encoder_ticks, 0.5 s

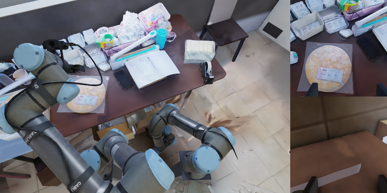R joints -50 -215 -70 51 98 -154, 428 -43 -601, 33 49 -81, -36 86 37, 87. L joints -46 -53 -109 -85 71 41, 375 339 444, 51 1 -86, 0 -100 -1, 87. Camera -105 16 1074, 47 -1 -88, -3 -100 0
1478,-394,1247,2627,3163,296,87,1530,1445,808,1079,2858,2510,87

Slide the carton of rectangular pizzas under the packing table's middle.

1537,-434,1183,2737,3129,344,88,1530,1445,808,1079,2858,2510,87
